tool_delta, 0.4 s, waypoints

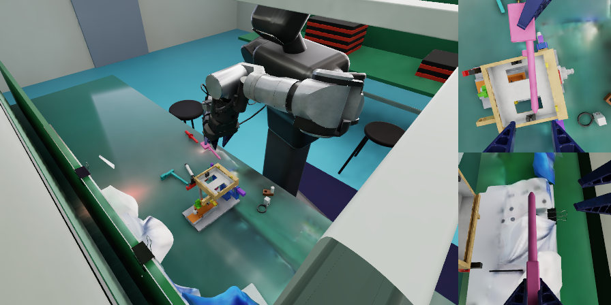R -89 611 753, -1 3 -100, -1 -100 -3, 10. L -36 554 676, -17 96 23, 86 3 51, 32. Camera 871, 0 65 76, 100 0 0

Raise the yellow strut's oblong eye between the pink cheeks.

R421420461491510500490 L428494554525530508501
